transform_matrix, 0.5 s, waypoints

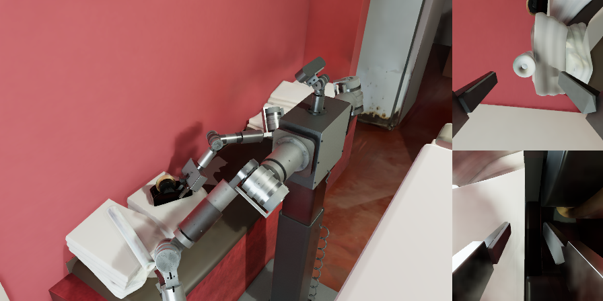R 527 228 166, 34 55 -76, 85 -52 0, 40. L 244 662 192, 94 -34 10, 9 -4 -100, 76. Camera -504 1268 1400, 49 -67 -56, -81 -59 0
right matrix: 0.404 0.851 0.335 0.527 0.649 -0.525 0.550 0.228 0.644 -0.004 -0.765 0.166; gripper: 0.040
left matrix: -0.342 0.090 0.935 0.244 -0.940 -0.035 -0.340 0.662 0.002 -0.995 0.097 0.192; gripper: 0.076

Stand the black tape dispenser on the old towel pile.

right matrix: 0.407 0.849 0.337 0.491 0.650 -0.529 0.546 0.176 0.642 -0.004 -0.767 0.240
left gripper: 0.075
